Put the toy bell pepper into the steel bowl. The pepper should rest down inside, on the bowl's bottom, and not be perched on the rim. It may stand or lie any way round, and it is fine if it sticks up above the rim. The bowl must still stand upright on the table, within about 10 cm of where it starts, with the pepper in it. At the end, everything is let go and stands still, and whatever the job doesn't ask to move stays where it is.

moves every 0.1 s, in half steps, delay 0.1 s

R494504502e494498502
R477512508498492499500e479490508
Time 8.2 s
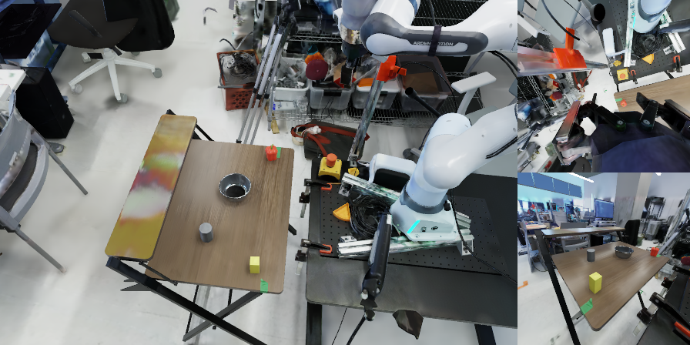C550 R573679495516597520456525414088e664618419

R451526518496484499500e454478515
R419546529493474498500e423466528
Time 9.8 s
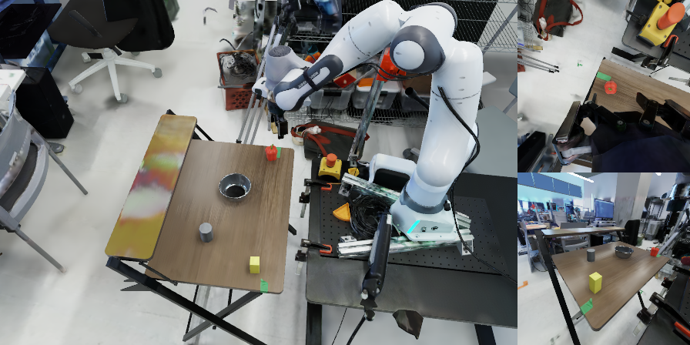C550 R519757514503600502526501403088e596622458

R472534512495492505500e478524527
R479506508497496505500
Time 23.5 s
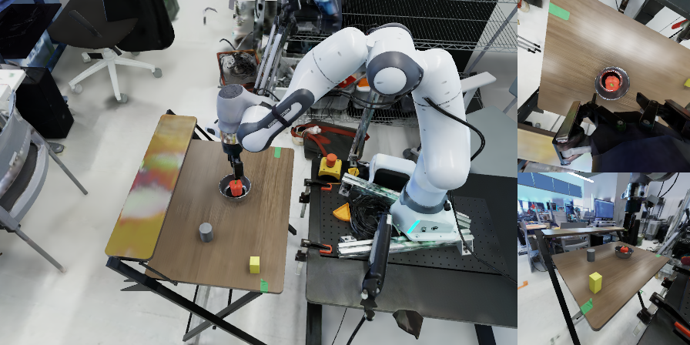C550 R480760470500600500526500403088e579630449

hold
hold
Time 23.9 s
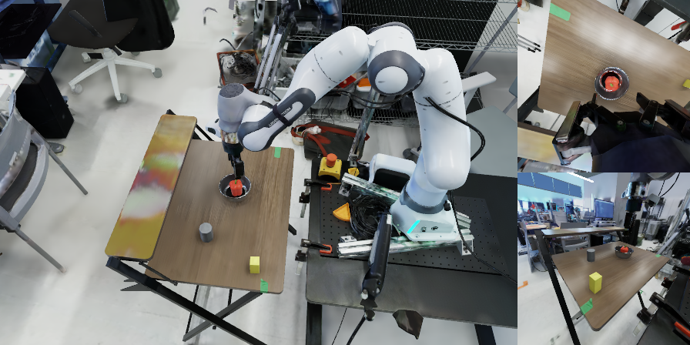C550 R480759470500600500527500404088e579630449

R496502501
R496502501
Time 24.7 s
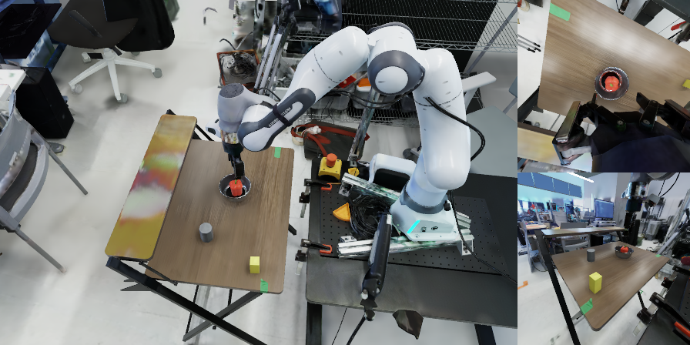C550 R480759469500600500527500404088e579630449

R496502501
R496502501
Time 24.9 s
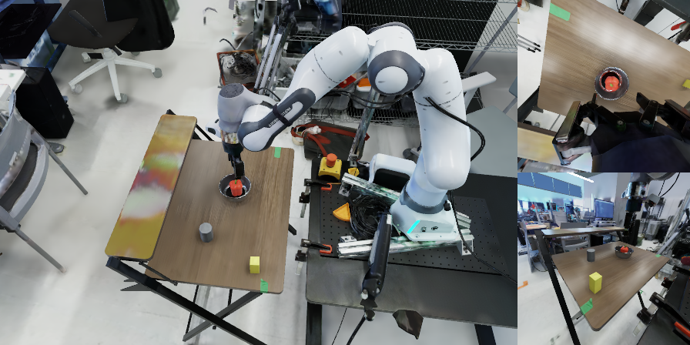C550 R480759469500600500527500404088e579630449

R496502501
R496502501
R496502501
R496502501
R496502501
done
